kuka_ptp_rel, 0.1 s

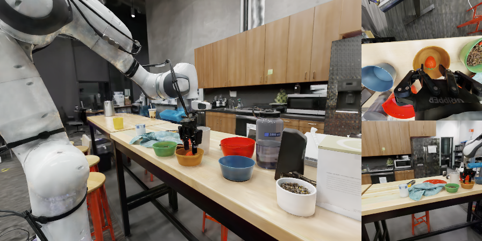R joints -15 -16 -2 -139 0 125 10, 433 -136 57, 1 0 -100, 45 90 0, 54. Camera -179 -478 294, 84 52 -16, 52 -85 -6

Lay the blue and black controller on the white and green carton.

PTP_REL {A1 0.02, A2 1.28, A3 -0.14, A4 4.54, A5 0.01, A6 -3.09, A7 -0.44}
GRIP(56.7)
